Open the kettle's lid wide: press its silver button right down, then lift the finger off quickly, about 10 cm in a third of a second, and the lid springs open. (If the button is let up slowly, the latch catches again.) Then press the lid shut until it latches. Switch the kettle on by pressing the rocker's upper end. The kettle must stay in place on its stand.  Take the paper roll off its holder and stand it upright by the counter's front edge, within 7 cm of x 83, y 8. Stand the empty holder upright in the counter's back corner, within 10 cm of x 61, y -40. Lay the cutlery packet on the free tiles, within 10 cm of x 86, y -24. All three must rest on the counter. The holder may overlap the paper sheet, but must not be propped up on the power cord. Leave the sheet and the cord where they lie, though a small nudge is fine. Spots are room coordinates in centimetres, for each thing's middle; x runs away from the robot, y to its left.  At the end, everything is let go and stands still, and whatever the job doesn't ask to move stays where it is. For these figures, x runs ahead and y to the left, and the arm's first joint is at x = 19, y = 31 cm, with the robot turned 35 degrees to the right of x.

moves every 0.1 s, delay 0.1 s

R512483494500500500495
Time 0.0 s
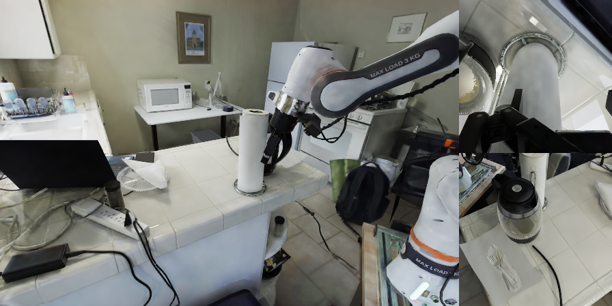C524 R534580414474596511463501407088e655488354

R525466488500500500495
R532447486499502499485
R534432487499504499490
R526423495498508498475
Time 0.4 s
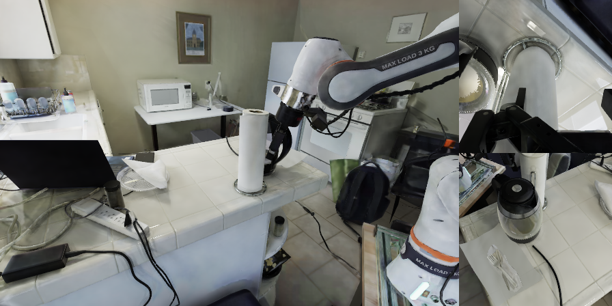C524 R539573412475596511463501407076e659489352

R517421503497512497484
R508425516496514495468
R501429525495516494478
R496438539495518492472
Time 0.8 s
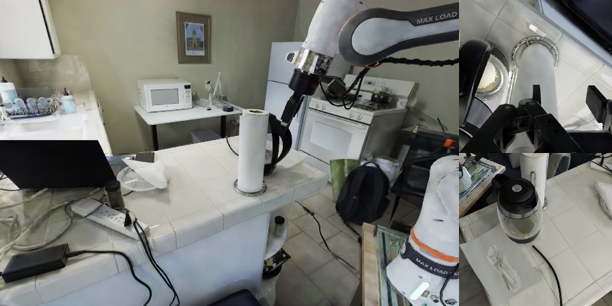C524 R545550412477597510454499411049e665491348

R492445550494519491481
R489461557495517491476
R488473559495516491482
R488482556495514492492
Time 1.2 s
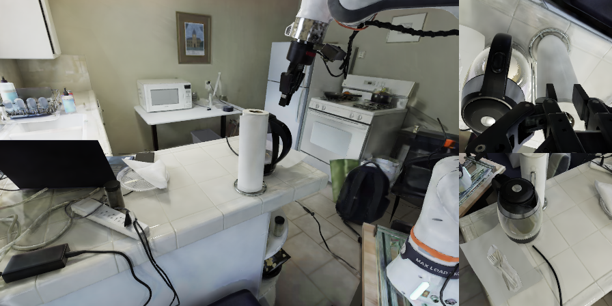C524 R544534425485598508439497421016e654488354

R489487555496513492484
R490490554496512493485
R492491553497512494486
R492492554497512494500
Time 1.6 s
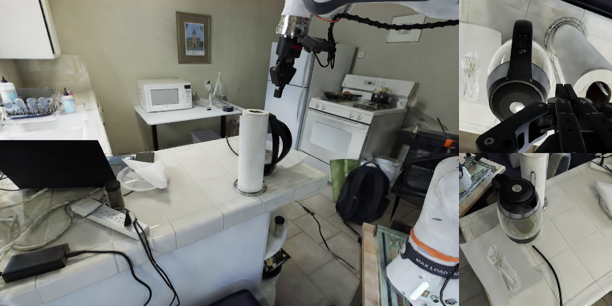C524 R542532440490599505430497428000e642488363

R493493553497512494500
R493493551497511494500
R493494539498508495500
R493494534498507496500
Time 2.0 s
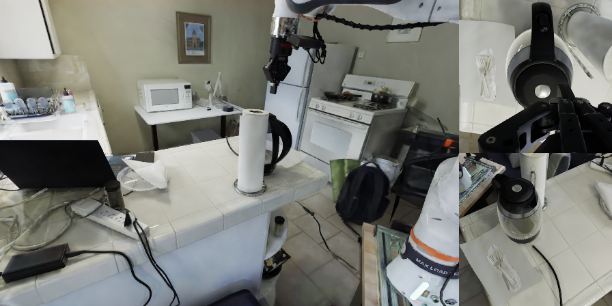C524 R542532452494600503424498435000e633489371

R494493528498507496500
R496493526498506497500
R496493524498506497500
R497494521498505498500
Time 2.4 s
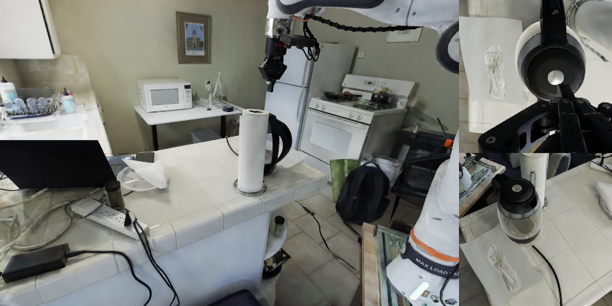C524 R541532460498600502421499439000e625492378

R497495517499505498500
R497495514499504499500
R497495512498504499500
R498495512498504499500
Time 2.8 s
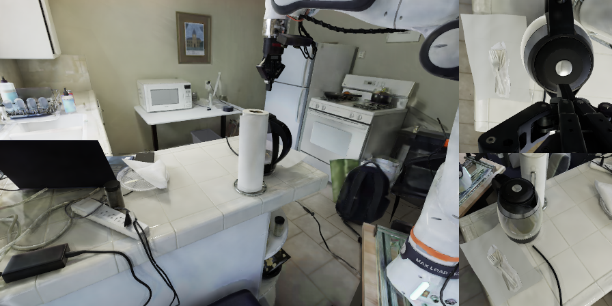C524 R540532464499600502419500441000e622494381

R498495512498504499500
R498496509498503499500
R497496506498503500500
R497496503
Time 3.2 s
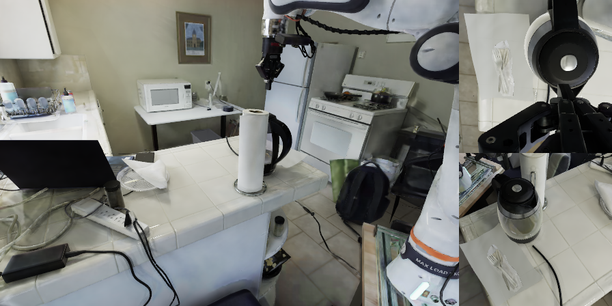C524 R540531467500600501418501442000e620495384

R498496502
R499496501
R499496501
R499497501
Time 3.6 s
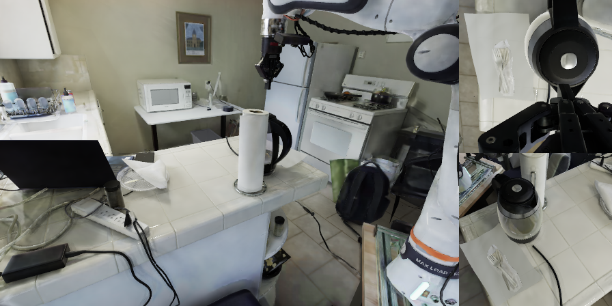C524 R540531467500600501418500443000e619496385

R499498501
hold
hold
hold
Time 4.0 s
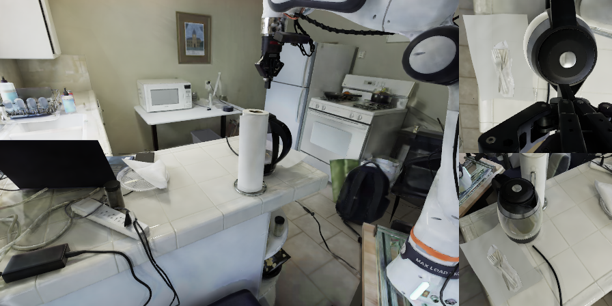C524 R539530468500600500417500444000e618497386

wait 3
R499514494501496500500
R497528490502493501500
R496535487503492501500
R497543483503489502500
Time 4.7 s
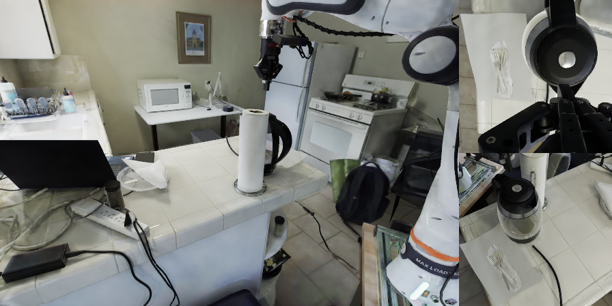C524 R537535467499600500418499443000e619496385

R500545479504487502500
R503541479504487502500
R507536482504490502500
R509531486504492501500
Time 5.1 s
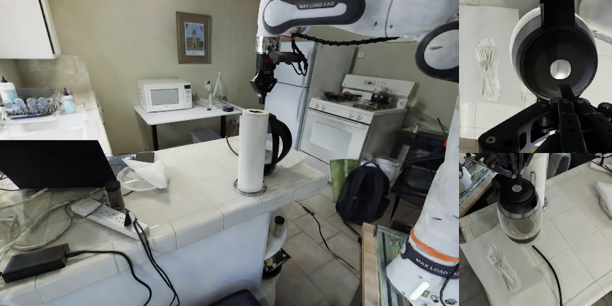C524 R535547464497600500422498437000e621494381

R509525490504494501500
R509520492504495500500
R508515493504495500500
R507512494504495500500
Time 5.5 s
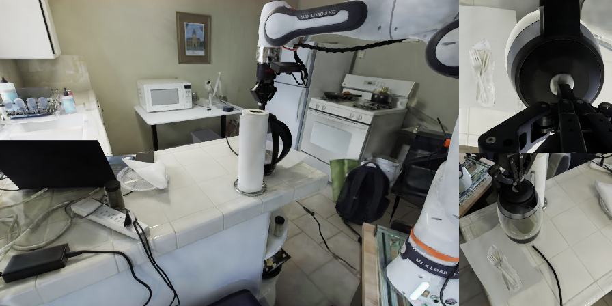C524 R535552463497600500423498436000e624493379

R506510495504495500500
R506510495503495500500
R506510495503495499500
R506510495503495499500
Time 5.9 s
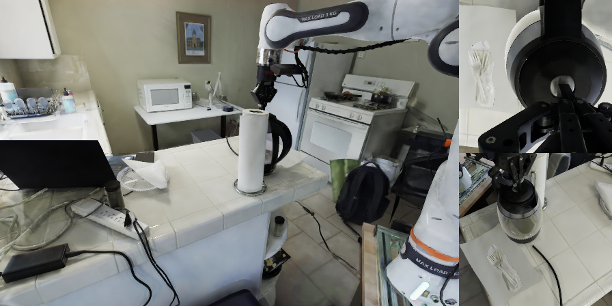C524 R536554463496600501423498436000e624492379

R506510495503495499500
R506509495503495499500
R506509495503495499500
R506509495503495499500
R506509495503495499500
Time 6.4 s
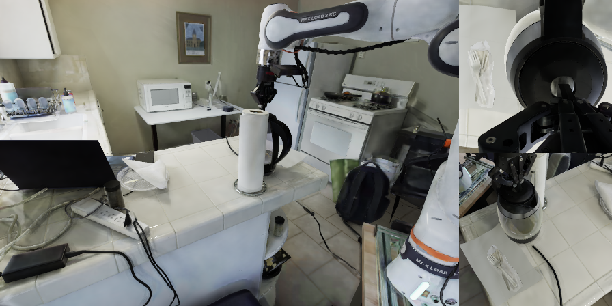C524 R536554463496600501423498436000e624492379

R506509495503496499500
R506509495502497499500
R506509495
R516505485
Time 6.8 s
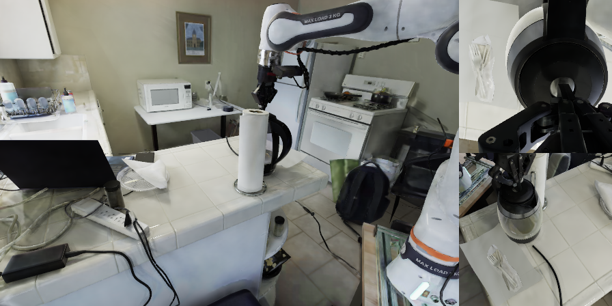C524 R536554463495600505426500433000e627491376

R524500475
R531497468
R530495469
R528472471505501505500
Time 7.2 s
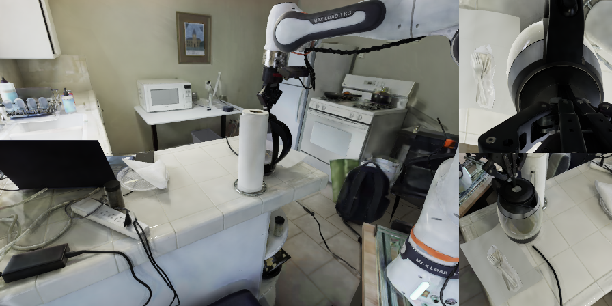C524 R542554456496600504427500432000e634489371

R526449474511502511500
R518452481511502511500
R514465486507503508500
R507483493503504504500
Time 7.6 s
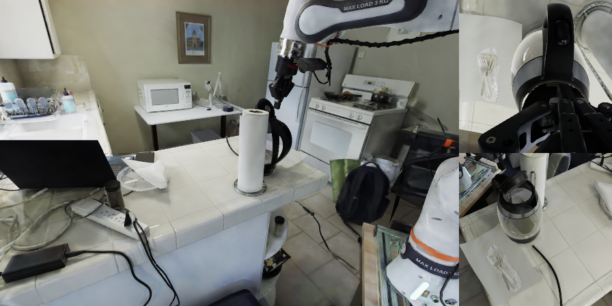C524 R548544450489599512428500430000e643487363

R500495500501504502500
R495499505501504501500
R494498506501504501500
R494496505500503501500
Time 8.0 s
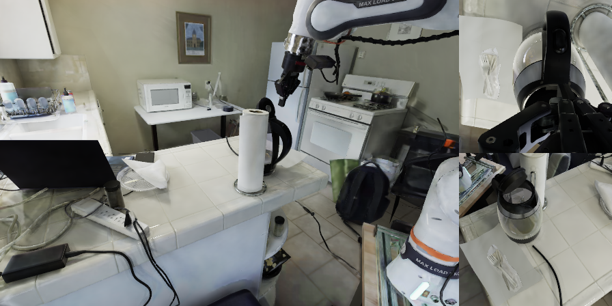C524 R550542448487598514427500431000e648487359

R495496503
R496495503
R496495502
R497496502
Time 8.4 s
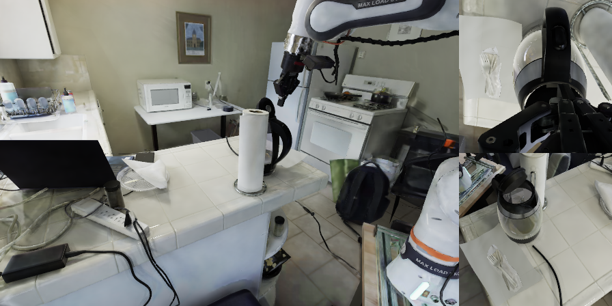C524 R549542449486598515426500433000e648487359

R499498501
hold
hold
R502500498
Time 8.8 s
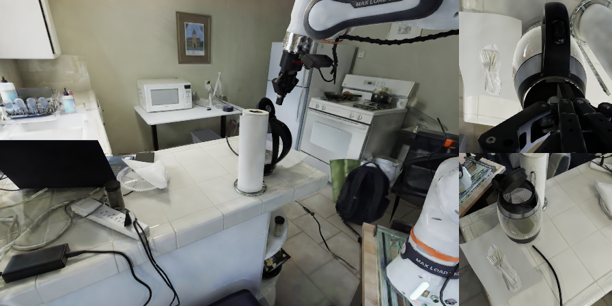C524 R548541450486598515426500433000e647487360

R502500498
R502500498
R501500498
hold
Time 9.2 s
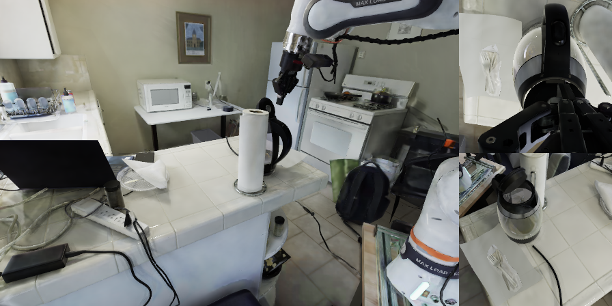C524 R548541449487598514426500433000e647487360

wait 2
R490499510503500502500
R479499522505500505500
R473499528507500506500
R468504535510500509500
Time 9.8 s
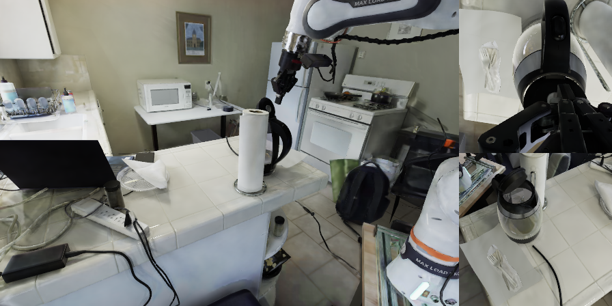C524 R545540452484597517426499433000e645487361

R467507538513500512500
R470513535515500513500
R477518530517500514500
R485526522514500511500
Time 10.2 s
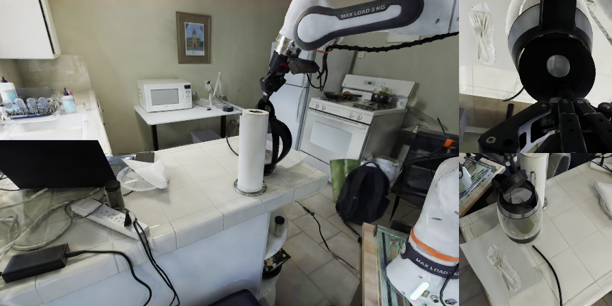C524 R536542461474593527426498433000e643488364

R490530517511501508500
R496529511507501504500
R499526509505501502500
R501521506504501502500
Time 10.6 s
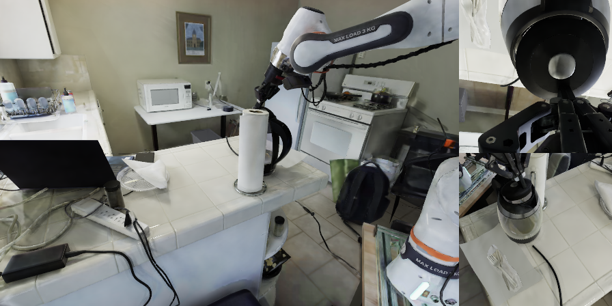C524 R531549466467588534426499433000e642488364

R503518505503501501500
R504516504503500501500
R504515503503500501500
R504512503503500501500
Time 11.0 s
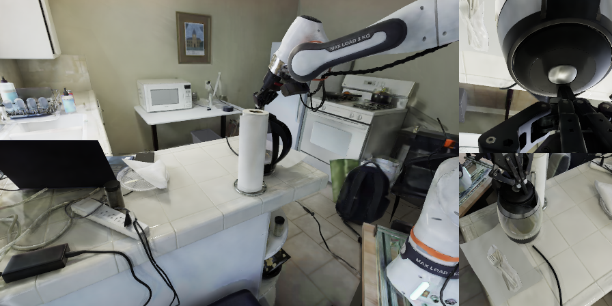C524 R530553467466587535426498433000e641488365

R505512502
R506491502
R506470502
R516471491
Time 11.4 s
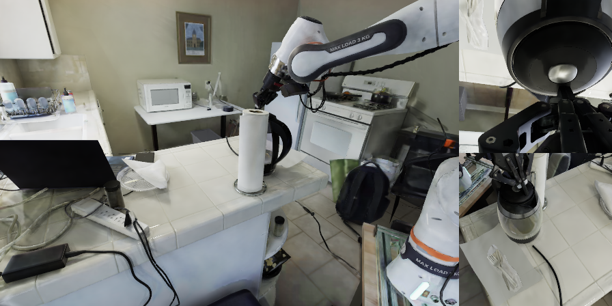C524 R530553467466587535426498433000e641488365

R527477479
R535489469
R541499462
R544505457
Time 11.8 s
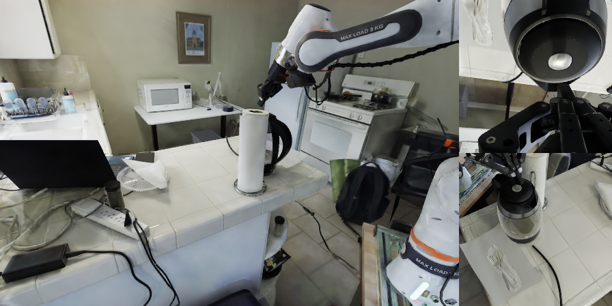C524 R534546464465587536426498433000e646488361

R544508456
R545508456
R546508456
R545508457
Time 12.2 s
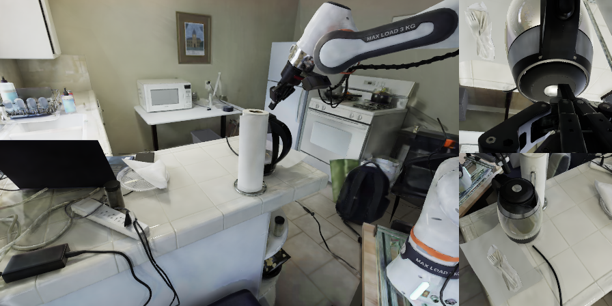C524 R543546453465587535426498432000e656489353

R537521466503501500500
R529534474503501500500
R519536486503501499500
R509532496504501500500
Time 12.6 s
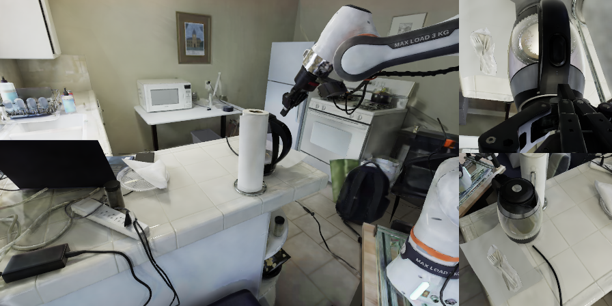C524 R552552443466588534426498432000e665491345

R504524502504501500500
R501519505504501501500
R500516506504501501500
R500515507504501501500
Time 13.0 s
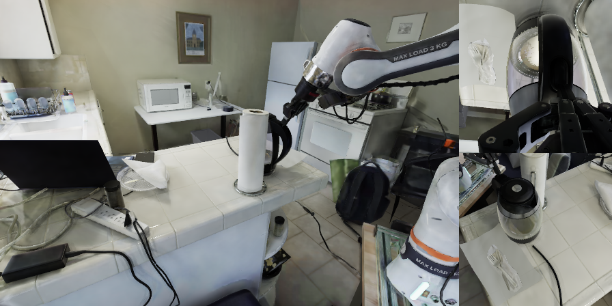C524 R552557443466588534426498432000e666491345

R501514506504501500500
R502513505503501500500
R508498499503501499500
R513482494503501499500
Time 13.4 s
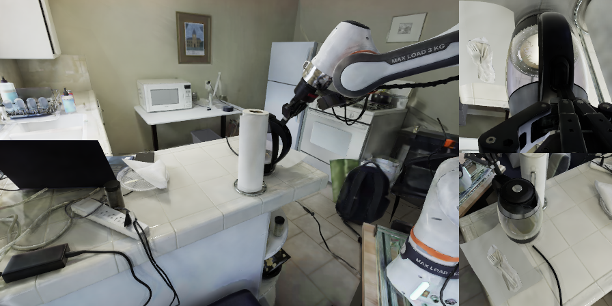C524 R552557443465587535426498432000e666491345

R517467489503501499500
R521453484503501499500
R518462487503501500500
R514476491
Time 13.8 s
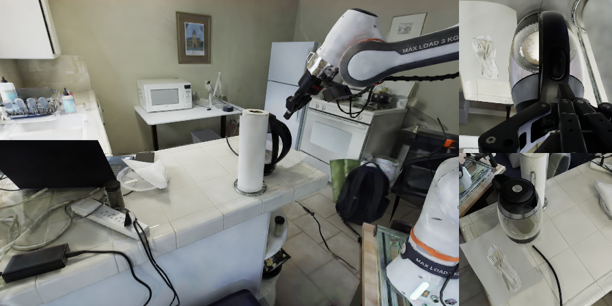C524 R555549441466587535426498433000e669493342

R509492495
R506501497
R504504498
R504504498
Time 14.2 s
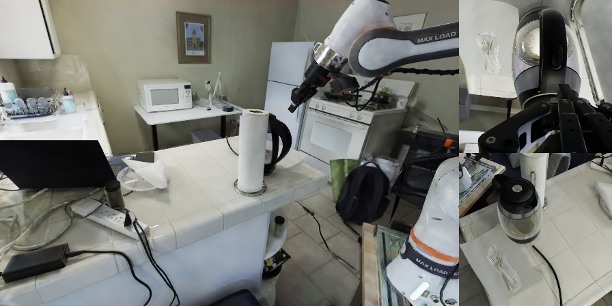C524 R557544439465587536426498433000e672494340

R504504499
R504503500
R504502500
R503500500
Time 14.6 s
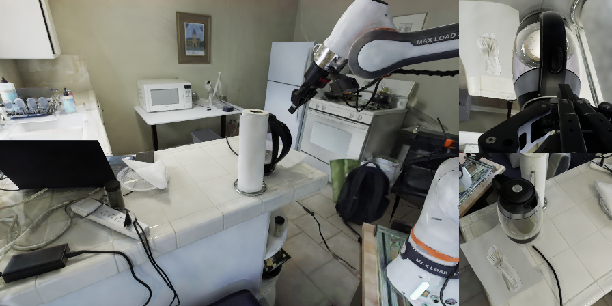C524 R557546439466587536426499433000e672494339

R502499500
hold
hold
hold
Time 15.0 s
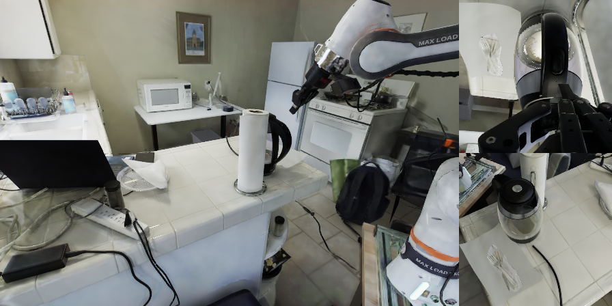C524 R558545439466587537426500433000e672495339

hold
R498500501
R498500501
R498500501
R498500501
hold
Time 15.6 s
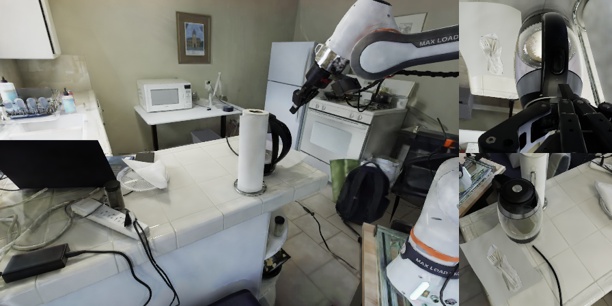C524 R558545439466586537426500433000e672495339

R500502516498500498514
R501503531496500497506
R501504545495500495500
R499502541495499495495
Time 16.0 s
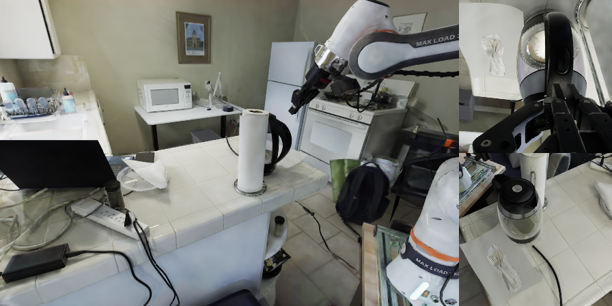C524 R559546443467587536424499435006e670494341

R497502545495498494507
R497502546494498493507
R498502550493497492506
R498501540493497493500
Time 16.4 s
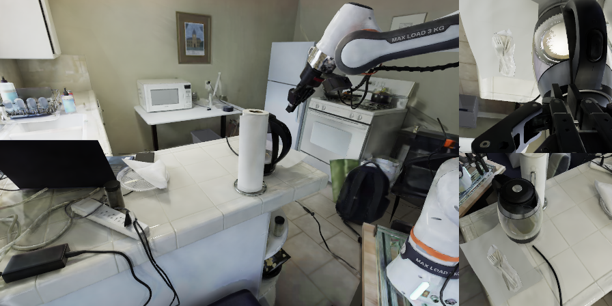C524 R560548454470589534424499435014e664491347

R497501541492497494507
R496501542492497494507
R496501547491497494506
R495500538492497495500
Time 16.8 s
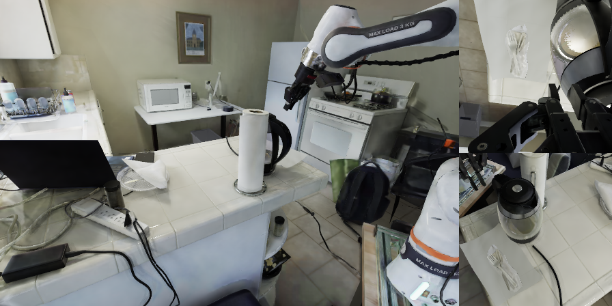C524 R561549468476592530423501436020e655488357

R494501540492497495506
R494502542491497495506
R495502546491497494506
R494501539492497495500
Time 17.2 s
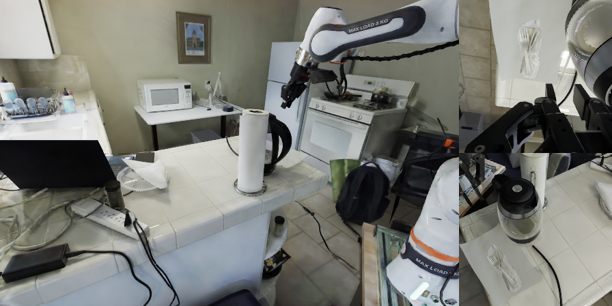C524 R562550478480594526423501436026e647488364

R493505540491497495509
R491509540490497494509
R492511545489497493507
R491509537491496495500
